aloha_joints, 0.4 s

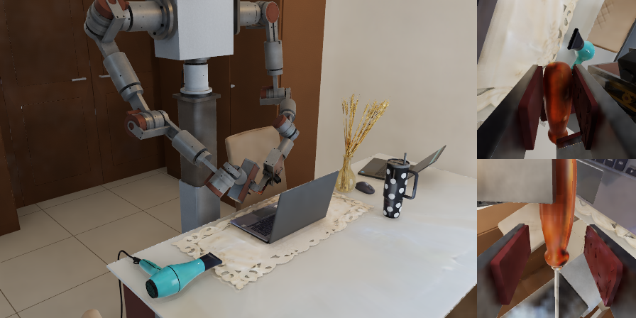R joints 128 -94 -103 -24 57 89 -16, 348 -27 194, -41 72 -56, 0 -62 -79, 38. L joints -93 -85 143 -78 -55 32 -46, 380 -4 188, 15 -82 -55, 37 -46 80, 19. Torso joints 364. Base. Camera 1429 -1153 882, -67 66 -34, 70 71 0
[-1.624, -1.480, 2.498, -1.360, -0.952, 0.551, -0.808, 0.22, 2.239, -1.634, -1.795, -0.417, 0.992, 1.556, -0.277, 0.45, 0.364, 0.000, 0.000, 0.000]

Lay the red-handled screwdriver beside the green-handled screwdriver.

[-1.622, -1.469, 2.498, -1.389, -0.935, 0.561, -0.830, 0.17, 2.239, -1.629, -1.794, -0.455, 0.993, 1.582, -0.261, 0.93, 0.364, 0.000, 0.000, 0.000]
